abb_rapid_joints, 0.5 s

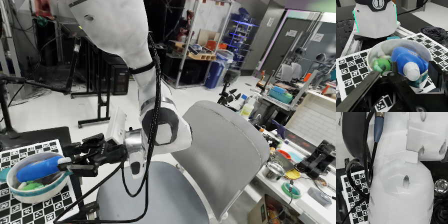R joints -12 36 0 -112 8 79 6, 306 -23 271, -88 33 -33, 36 93 -2, 49. Camera 312 -400 657, 54 69 -49, 84 -50 22
MoveAbsJ [-12.4,35.7,0.3,-112.5,8.3,79.0,6.0], vmax, fine, tool0;
g_MoveTo 49.2;

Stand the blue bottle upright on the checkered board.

MoveAbsJ [-13.0,37.4,0.5,-111.0,8.5,77.6,4.4], vmax, fine, tool0;
g_MoveTo 48.4;
